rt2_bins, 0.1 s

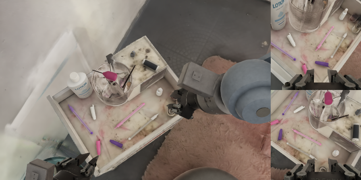R 431 -107 221, 31 14 -94, 51 -86 4, 26. L 450 149 154, 14 -50 -85, -80 -57 20, 27. Camera 366 63 876, 22 -17 -96, -61 -79 0

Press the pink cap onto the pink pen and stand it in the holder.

0 132 131 121 127 128 142 191 127 119 124 140 132 136 191
